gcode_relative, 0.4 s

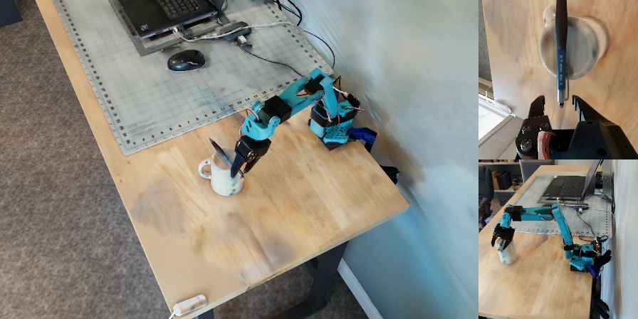R 287 56 115, 39 7 -92, -91 -10 -40, 29. Camera 585 578 1024, -28 -50 -82, -87 49 0

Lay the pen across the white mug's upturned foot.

G91 G1 X-14.8 Y-3.1 Z40.5 A0.2 B-1.0 C0.0 S31.4
